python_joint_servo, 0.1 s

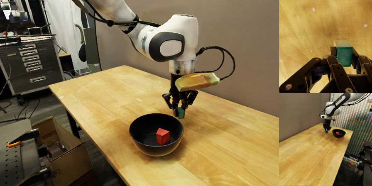R joints -8 49 -1 -87 4 136 -85, 700 -104 40, 0 2 -100, -96 28 0, 24. Camera 275 -526 409, 46 78 -43, 84 -54 -6
arm.servo_j([-0.143, 0.851, -0.012, -1.515, 0.064, 2.367, -1.488])
arm.gripper.move(0.024)

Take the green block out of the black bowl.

arm.servo_j([-0.131, 0.890, -0.024, -1.483, 0.044, 2.373, -1.486])
arm.gripper.move(0.000)
